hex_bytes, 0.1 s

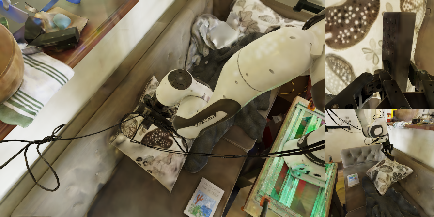R -37 852 411, -26 95 15, -83 -30 48, 33. Camera 1188, 0 89 45, 100 0 0

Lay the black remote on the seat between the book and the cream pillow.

8B26DD7D88267FA810FF0
